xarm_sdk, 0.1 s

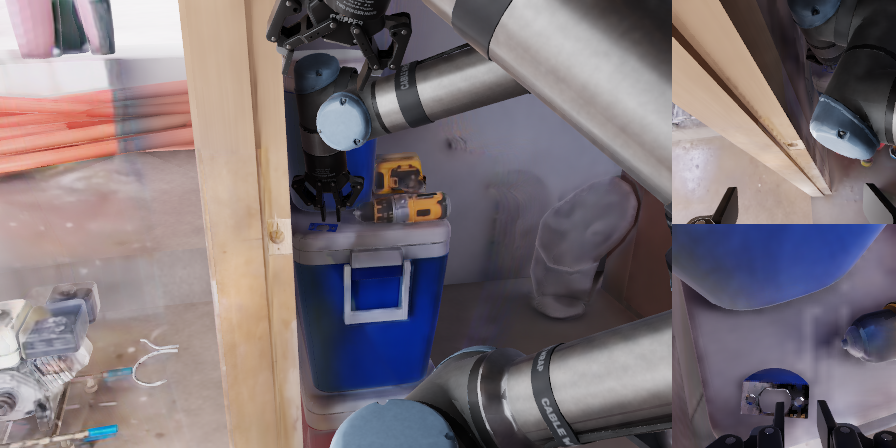R 622 23 37, 30 -20 -93, -56 -83 0, 26. L 297 182 349, 62 4 -78, -27 -93 -26, 88. Camera -346 474 455, 84 -40 -38, -44 -90 -2
right.set_servo_cartesian([622.3, 23.2, 36.8, 179.8, -21.4, -33.6])
right.set_gripper_position(253)
left.set_servo_cartesian([296.8, 181.6, 349.2, -161.8, -34.4, -26.9])
left.set_gripper_position(850)

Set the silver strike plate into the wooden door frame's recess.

right.set_servo_cartesian([629.6, 17.6, 16.0, 180.0, -21.9, -37.2])
right.set_gripper_position(249)
left.set_servo_cartesian([296.8, 181.5, 349.1, -161.8, -34.4, -26.9])
